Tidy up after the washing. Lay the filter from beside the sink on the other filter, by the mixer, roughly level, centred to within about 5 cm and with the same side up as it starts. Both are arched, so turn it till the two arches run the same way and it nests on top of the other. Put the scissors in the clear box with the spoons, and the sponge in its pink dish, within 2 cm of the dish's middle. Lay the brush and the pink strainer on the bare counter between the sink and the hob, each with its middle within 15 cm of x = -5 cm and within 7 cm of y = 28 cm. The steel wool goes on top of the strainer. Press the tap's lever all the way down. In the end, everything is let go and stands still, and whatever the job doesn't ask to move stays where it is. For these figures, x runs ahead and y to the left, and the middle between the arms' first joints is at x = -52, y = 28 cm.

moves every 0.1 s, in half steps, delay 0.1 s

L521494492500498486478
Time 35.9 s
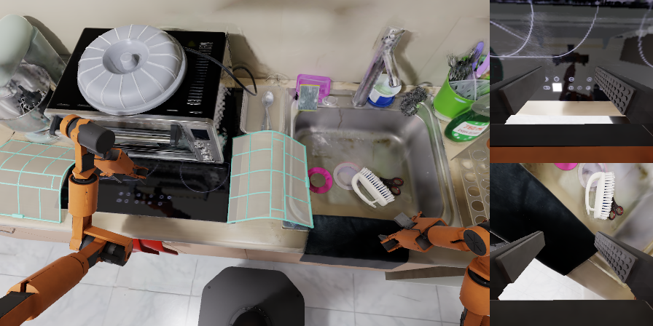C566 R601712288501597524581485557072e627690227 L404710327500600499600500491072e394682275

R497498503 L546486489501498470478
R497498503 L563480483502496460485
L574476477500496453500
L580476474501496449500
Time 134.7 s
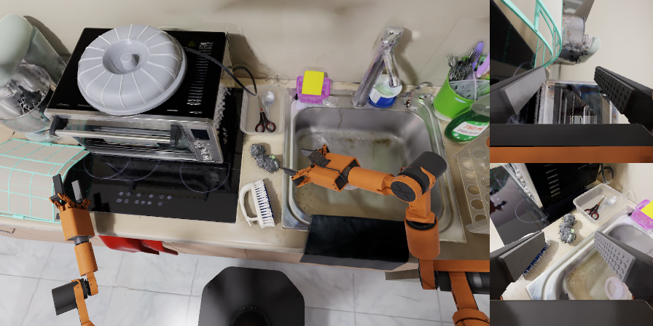C566 R529685332450570550570499571070e607683255 L357694328460490591493401486071e424696182

done
